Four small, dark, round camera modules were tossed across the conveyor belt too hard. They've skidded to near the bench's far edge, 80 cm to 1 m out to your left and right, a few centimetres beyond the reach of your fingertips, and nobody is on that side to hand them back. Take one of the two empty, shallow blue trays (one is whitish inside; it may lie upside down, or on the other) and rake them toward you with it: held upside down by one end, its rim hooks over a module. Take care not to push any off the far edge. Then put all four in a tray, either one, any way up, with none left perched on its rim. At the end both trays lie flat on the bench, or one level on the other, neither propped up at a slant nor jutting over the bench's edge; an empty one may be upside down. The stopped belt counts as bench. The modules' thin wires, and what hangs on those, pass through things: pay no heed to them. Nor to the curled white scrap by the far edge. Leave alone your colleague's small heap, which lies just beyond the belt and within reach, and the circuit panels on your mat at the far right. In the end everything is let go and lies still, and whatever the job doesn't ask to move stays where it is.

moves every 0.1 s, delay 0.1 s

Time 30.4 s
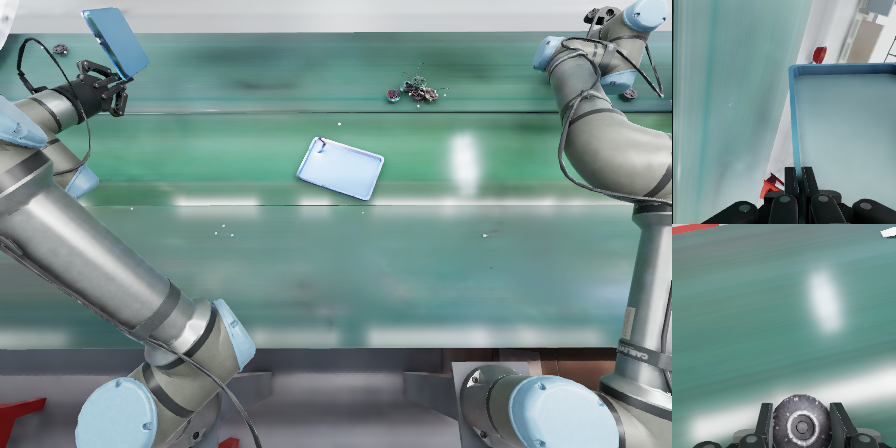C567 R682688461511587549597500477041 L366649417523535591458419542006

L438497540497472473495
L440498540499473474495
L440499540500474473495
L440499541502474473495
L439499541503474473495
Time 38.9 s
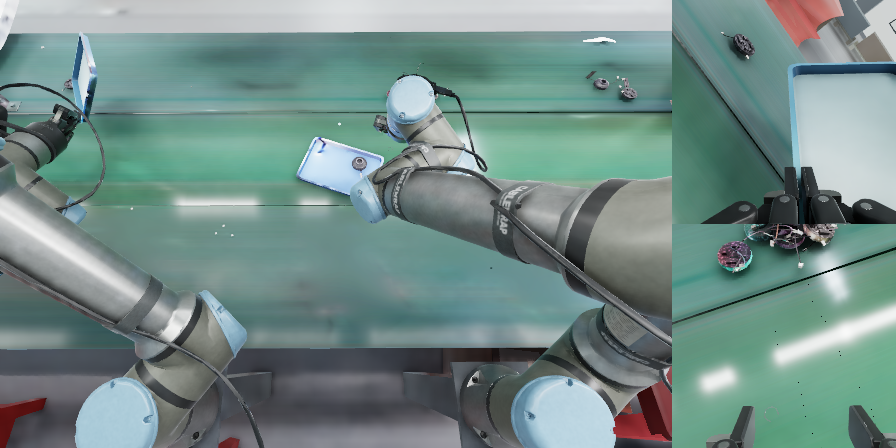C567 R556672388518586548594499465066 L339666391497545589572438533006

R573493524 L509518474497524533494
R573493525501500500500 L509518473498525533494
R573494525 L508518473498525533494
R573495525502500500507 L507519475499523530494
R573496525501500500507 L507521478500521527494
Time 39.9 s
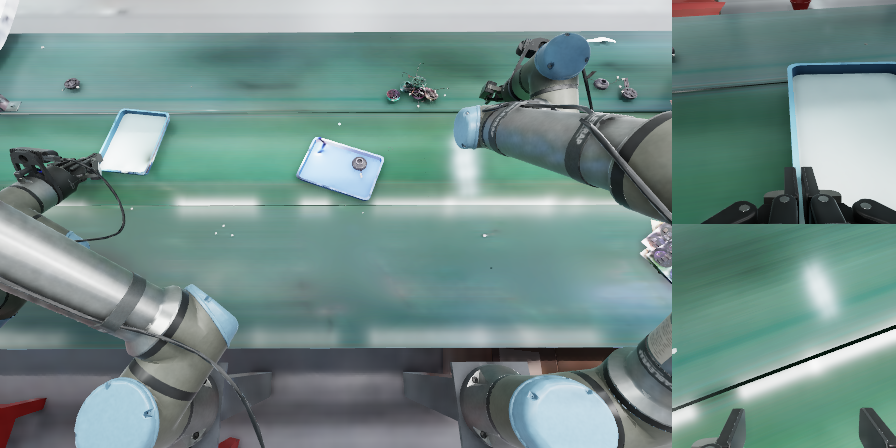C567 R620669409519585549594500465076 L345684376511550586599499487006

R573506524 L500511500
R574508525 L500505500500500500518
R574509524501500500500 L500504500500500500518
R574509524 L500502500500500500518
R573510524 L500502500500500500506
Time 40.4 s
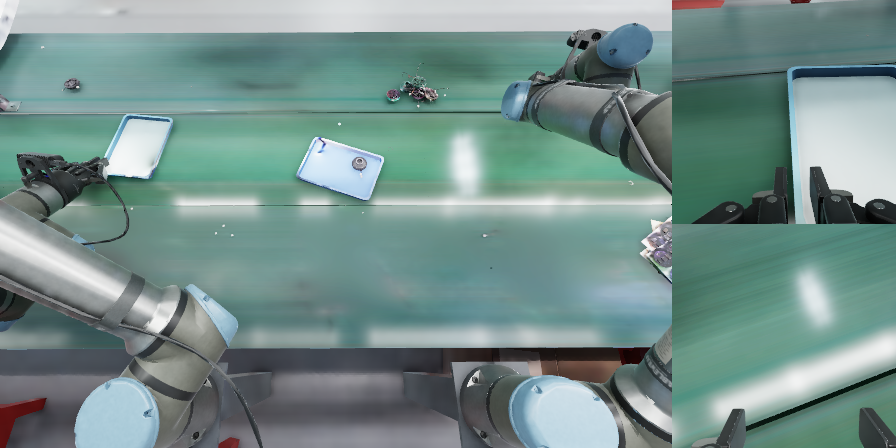C567 R654672420519584551594500466076 L344686376511550586599500487024

R573510524 L500497500
R573510524501500500500 L500492500
R573510523 L499479502499499500500
R574510524 L498471504
R566510521501500499500 L490470516496497501511
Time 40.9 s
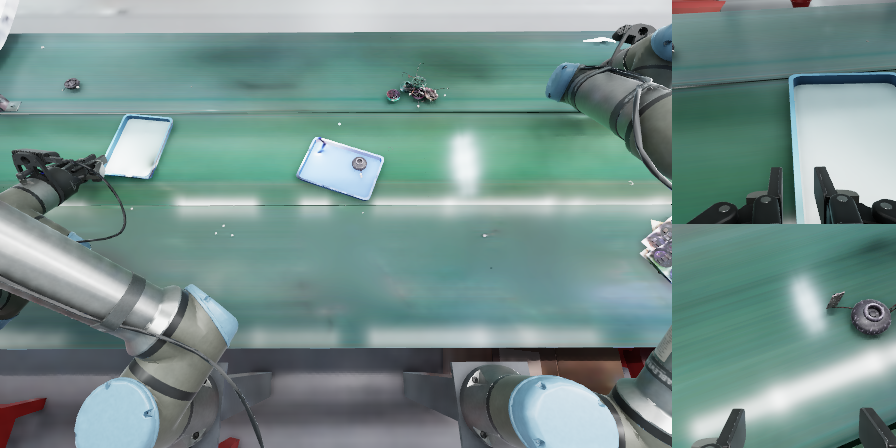C567 R691677432519583552594500466076 L344679377510551585599499489025

R559509519 L482475527494495501511
R540507513 L471483544491491501528
R528504509 L465489553490488500519
R511502503 L460497561488487500535
R506501501 L459501562487487499522
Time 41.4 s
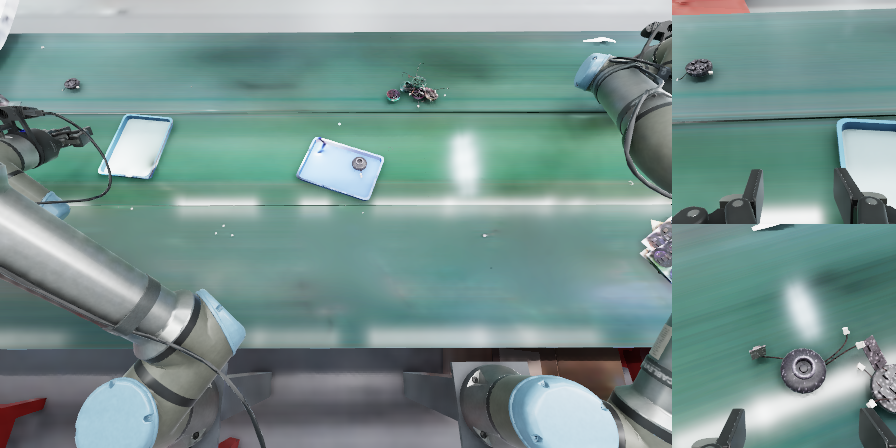C567 R705679437520583552594500465076 L329672399497564577600500504060

L458505562487487499521
L459507562488487498509
L460512561488487498500
L460514562488487497500
L464516555488488497500
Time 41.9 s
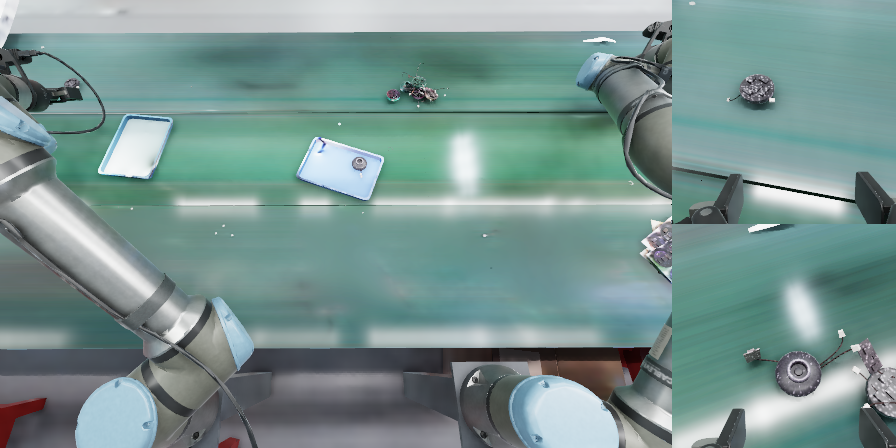C567 R705679437520583552594500466076 L310676427484578561597500525075

L468514549490490497500
L479511533493493498500
L486509523496496498500
L495506508498498499500
L497503504
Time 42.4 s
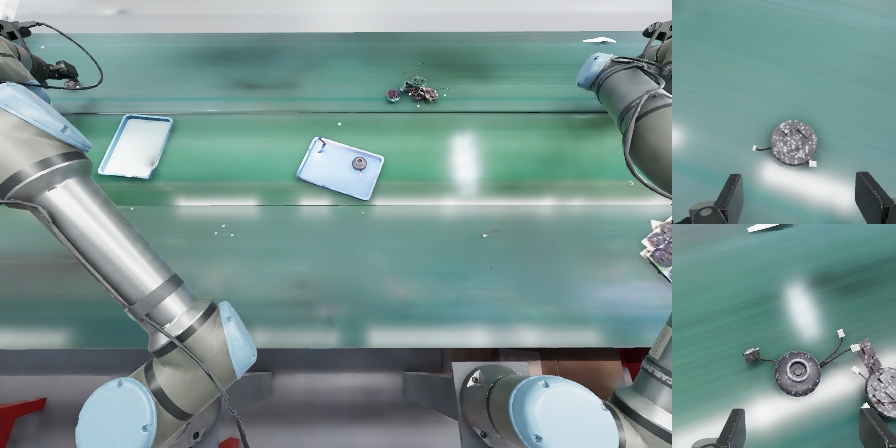C567 R705679437520583552594500466076 L302679439481583553594500534075

L501503499
hold
hold
hold
hold
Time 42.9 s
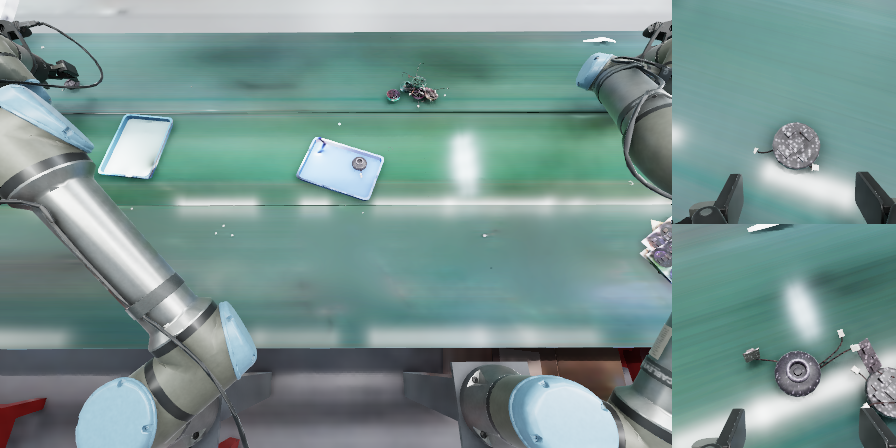C567 R705679437519583552594500465076 L302680440481583553594500534075

R502501505499502501500 L498503508498500499500
R504502510498505501500 L495505515496500498500
R507505519496510502495 L493510522495500498493
R507508525495513502495 L493516521495500498493
R506512523496511502493 L495519516496500499491
R505514517498508501500 L496520510
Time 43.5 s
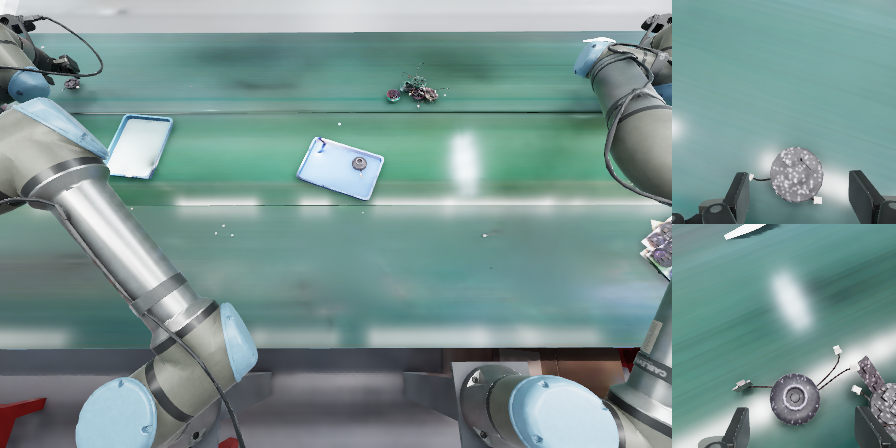C567 R709682446524586544588500452070 L299685448483587547594500534067

R503516509499503500495 L498516505
R502516507 L498513504
R500513504 L500507502500500500489
R500509504 L500504500500500500489
R500504503500500500489 L500501500500500500460
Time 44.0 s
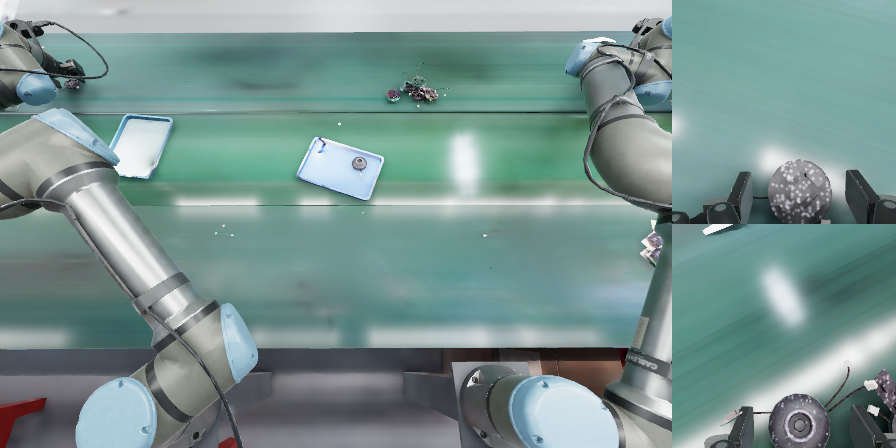C567 R710688448525587543587500450066 L299689449483587547594500534054

R499502502500500500489 L500500500500500500460
R499500501500500500460 L499499500500500500460
R499501500500500500460 L500500500500500500460
R499500501500500500460 L500500500500500500460
R499500501500500500460 L500500500500500500460
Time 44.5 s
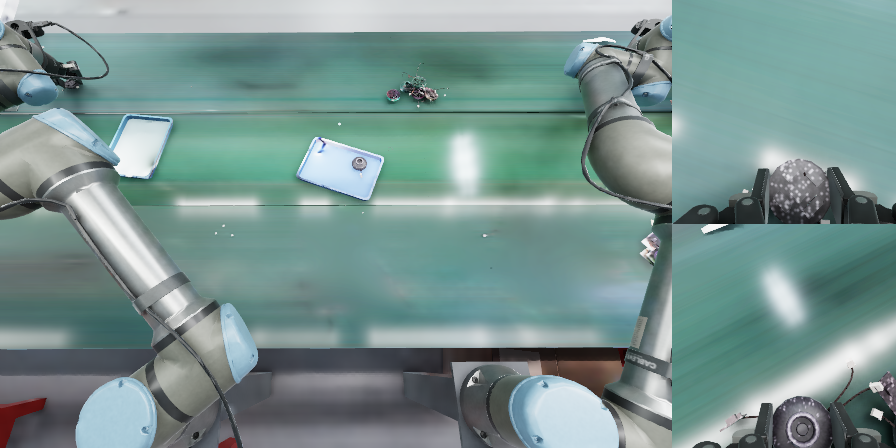C567 R710689448525587543587500450041 L299689449483587547594500534041

R499500501500500500460
R499500500500500500460
hold
hold
hold
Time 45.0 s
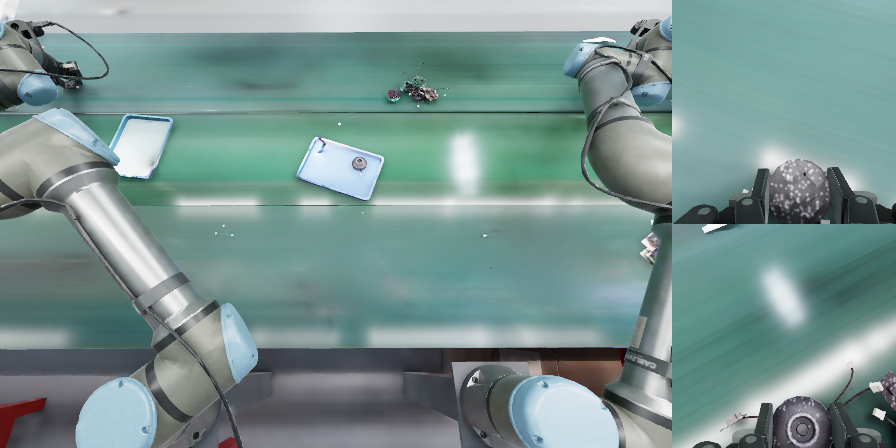C567 R710689448525587543587500450041 L299689449483587547594500534041

hold
R500492500
R500484500
R493473497
R486466495
R469469486
R457474481501499500490
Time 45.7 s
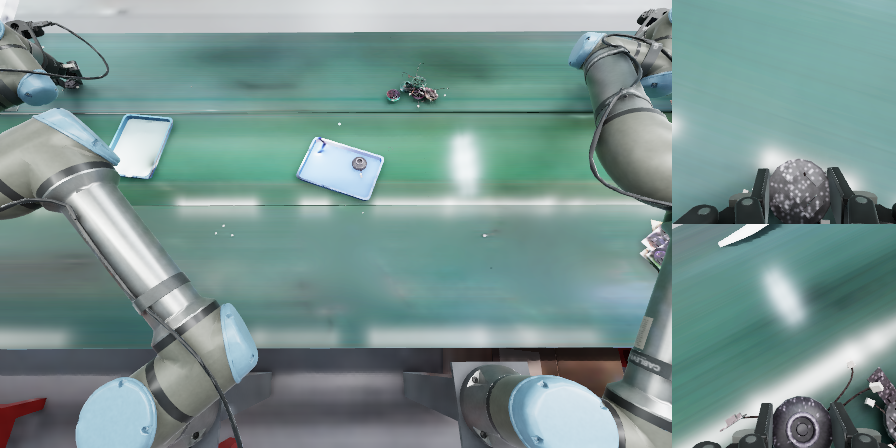C567 R705679446525587543587500450041 L299689449483587547594500534041

R442480474501498500490
R436483472
R432486470500498500490
R432485471
R432487470500498500490
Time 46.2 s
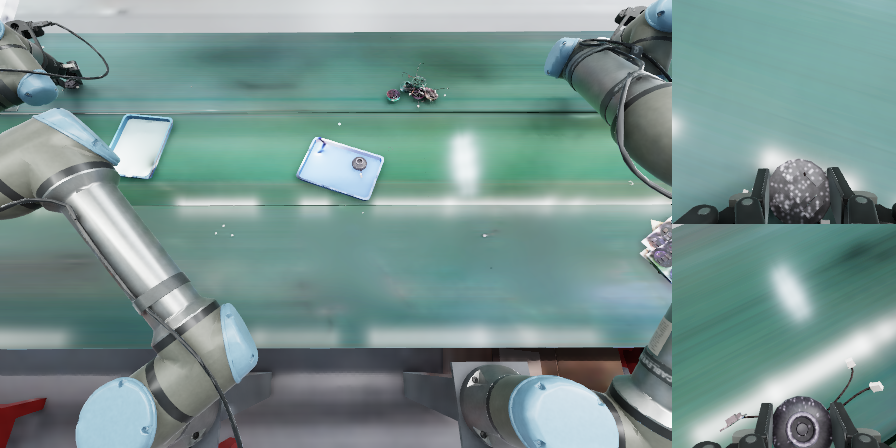C567 R676672433524587544588500453041 L299689449483587547594500534041

R431489470
R431491470500498500490
R431492470501498500490
R431494470
R431496470501498500490
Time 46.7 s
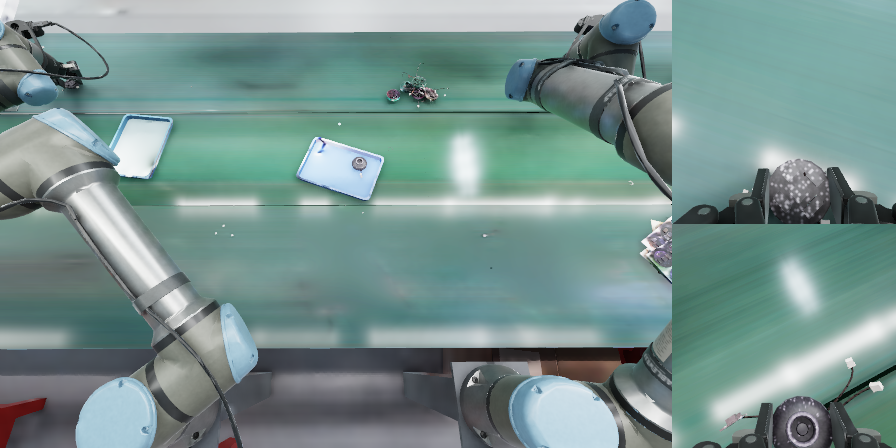C567 R644668419522587544589500455041 L299689449483587547594500534041

R431498470
R431499469500498500490
R431500469500498500490
R431500470
R430500470500498500490
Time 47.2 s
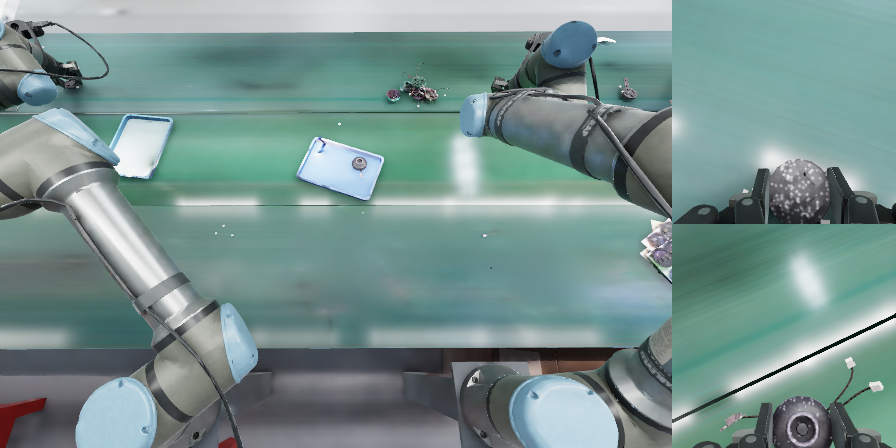C567 R612668405521587545591500458041 L299689449483587547594500534041

R430499470
R430500469501498500490
R431500469501498500490
R431500469
R431500470500498500490
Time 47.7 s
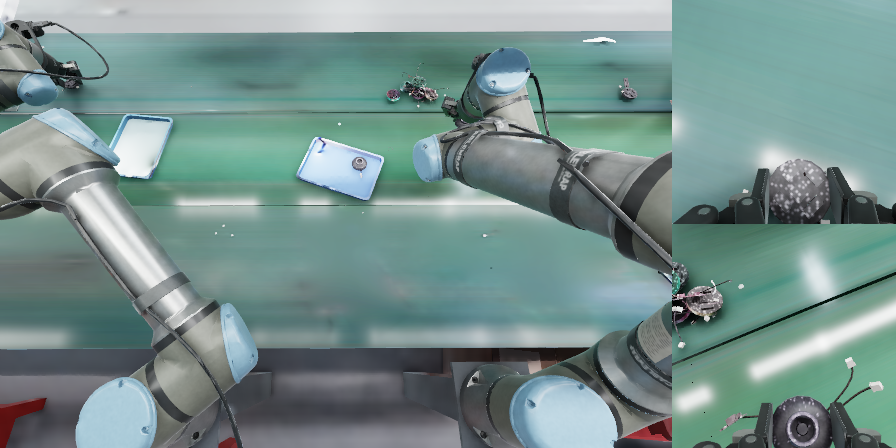C567 R580668391520587546592500460041 L299689449483587547594500534041

R430501469
R430501469500498500490
R431500469
R431500470500498500490
R434503471
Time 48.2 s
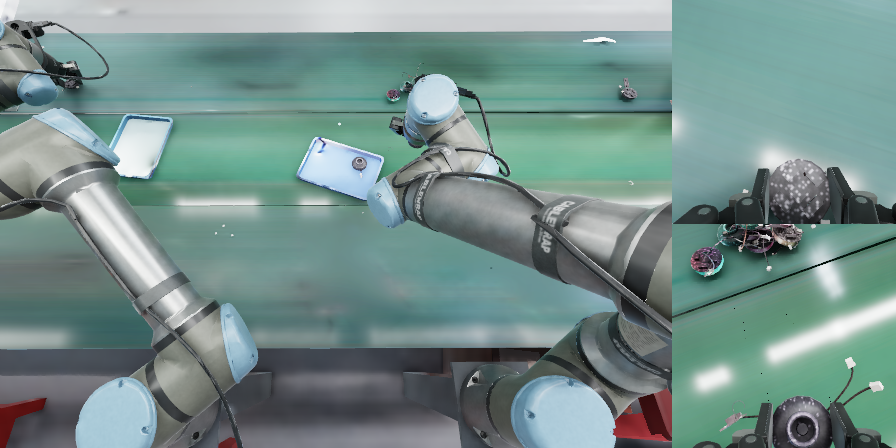C567 R545669375519587546593500463041 L299689449483587547594500534041

R436506472500498500490
R442511474
R445515475
R453516480
R459515482
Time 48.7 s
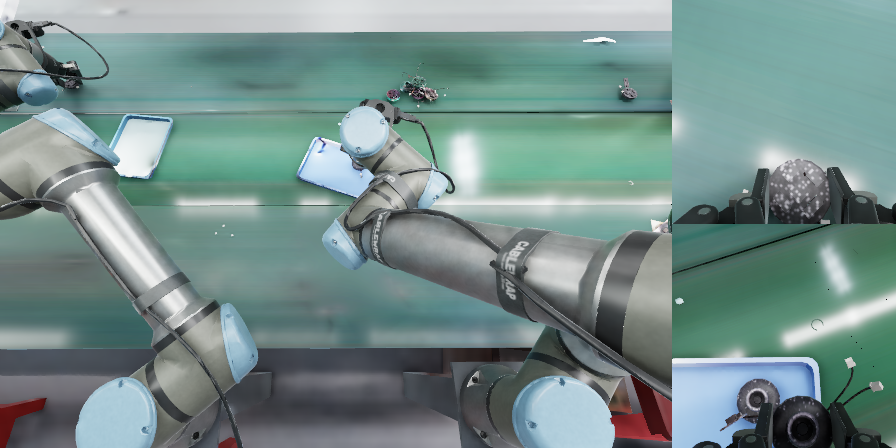C567 R519674364518587547593500464041 L299689449483587547594500534041

R473511489
R481508492
R492503498
R496502499
hold
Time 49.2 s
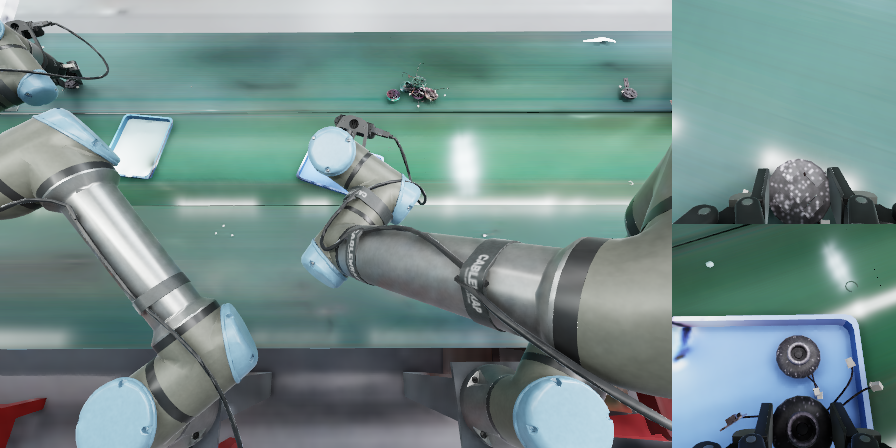C567 R513677361518587547593500464041 L299689449483587547594500534041

hold
R500504501
R500508500
R500515500
R501519500
R500519500
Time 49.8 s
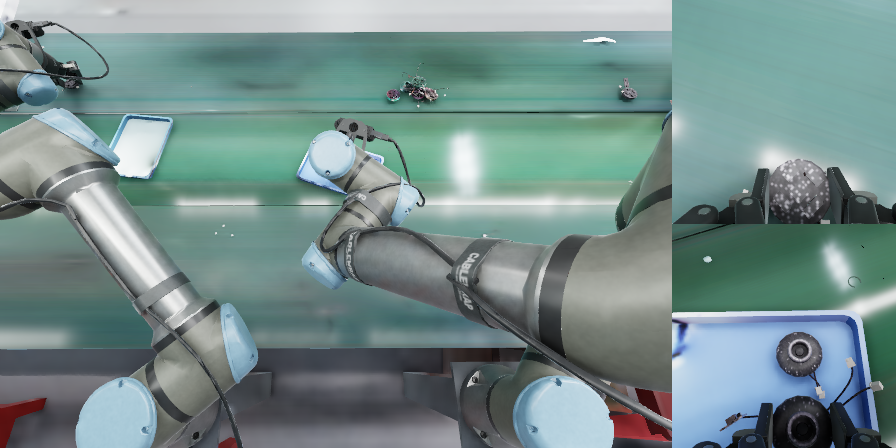C567 R513682361518587547593500464041 L299689449483587547594500534041

R500515500
R500509500
R500506500
R500502500500500500519 L500493500
R500502500500500500519 L500485500
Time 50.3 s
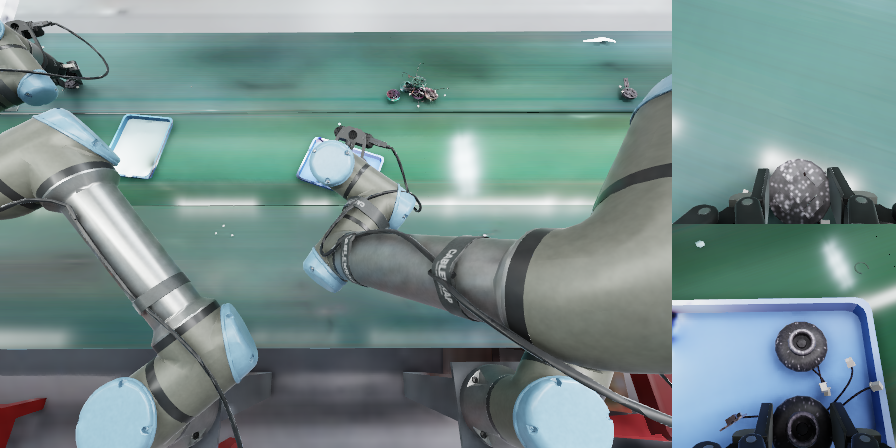C567 R513685361518587547593500464044 L299688449484587547594500534041

R500501500500500500519 L506473498
R500501500500500500513 L513466496501502500490
R501496500 L531469490500504500490
R501491500 L544474486500506500490
R506480502 L559479481500507500490
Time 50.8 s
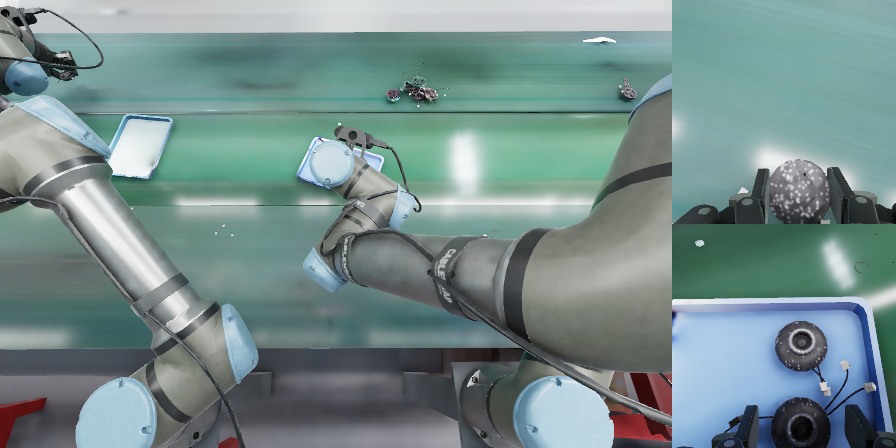C567 R513683361518587546593500464060 L311676445486587547596500529041

R510473504 L566482479501507500490
R526473509 L571484478501508501490
R538478513 L571486478500508501490
R557486519501501500500 L571487477500508500490
R566490521 L571488477500508500490
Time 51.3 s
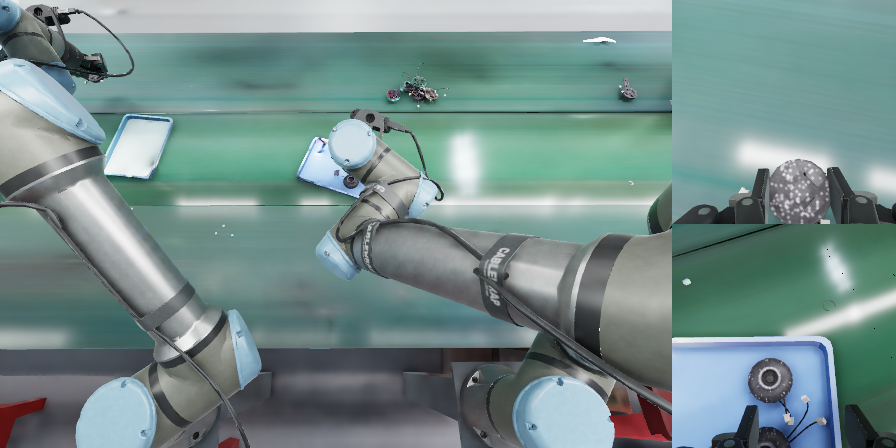C567 R526674365518587547593500464060 L339671435491587549598500518041

R572494523501501500506 L571491477501508500490
R572494523500500500506 L571492478500508500490
R572494523501501500507 L572495477500508500490
R572494523 L572496477500508500490
R572494522 L571499476501509500490
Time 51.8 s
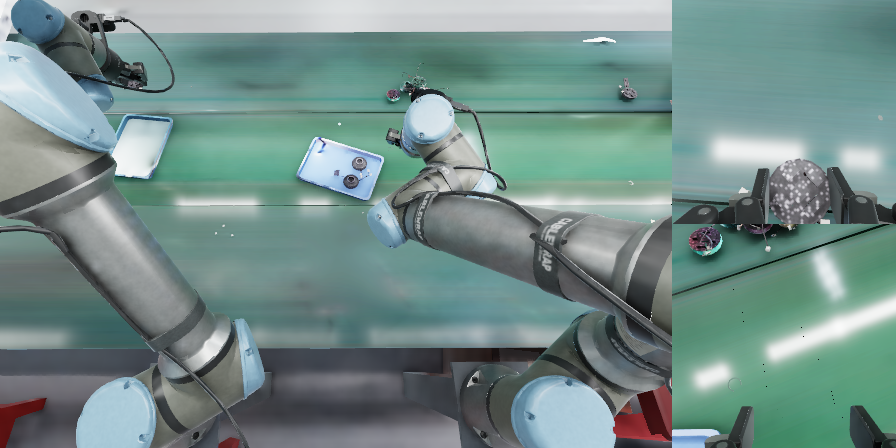C567 R562671377519586548593500463067 L375668424498587549600500504041

R572494523 L571499476500508500490
R572494523501500499500 L572500476500508500490
R571494524 L572499477500508500490
R572496523501501499507 L572500477501509500490
R572497524500501500507 L572500477501508500490
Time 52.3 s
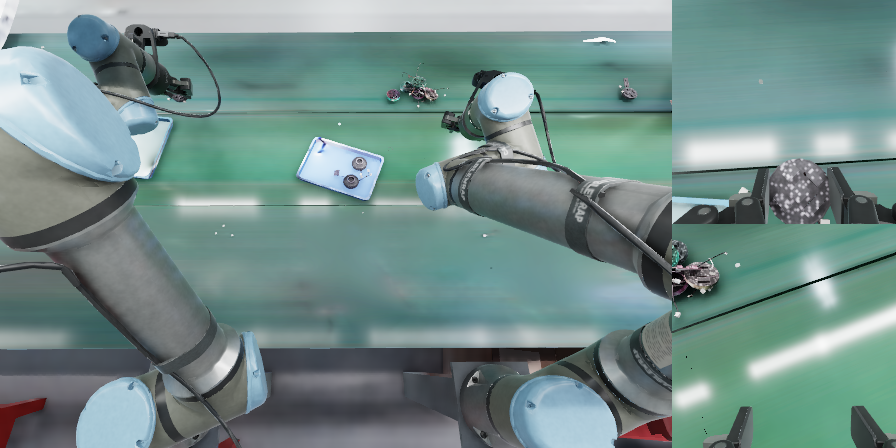C567 R592669386520585548593499462067 L405668414504587549600500492041

R572499523501501500508 L572501476500508500490
R572499524 L572500476500508500490
R572501523 L572500476500508500490
R572501523 L572500476500508500490
R572504522501501500500 L571501476500508500490
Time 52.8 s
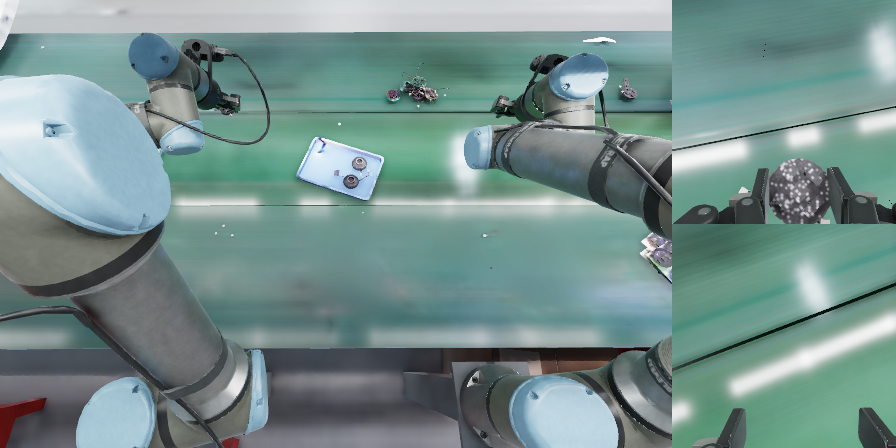C567 R628669398521585549592500461075 L441669402511587548598499478041

R572505523 L571500476500508500490
R572507523 L571501476501508500490
R572507523 L571501476500508500490
R572509522500501500500 L568504477500507500490
R572509523 L565506478500505500490
